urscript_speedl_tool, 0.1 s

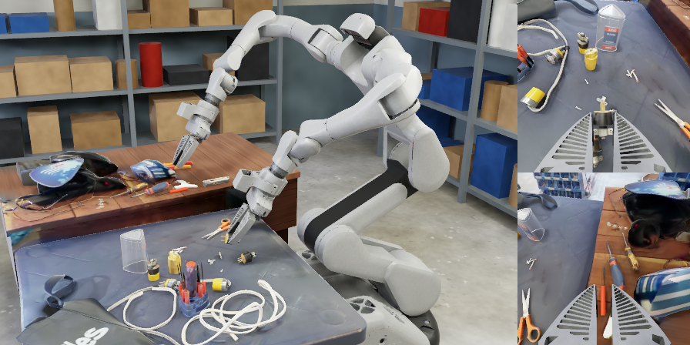R -286 681 1967, -47 82 -32, -55 1 83, 24. L -79 778 1576, -54 84 -1, -21 -13 97, 34. Camera 864, 0 34 94, 100 0 0

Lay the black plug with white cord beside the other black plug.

speedl(in_tool([0.000, 0.000, 0.000, 0.00, 0.00, 0.00]), a=5) # right
rq_move(201) # right
speedl(in_tool([-0.103, 0.106, 0.003, 0.08, 0.04, -0.18]), a=5) # left
rq_move(190) # left
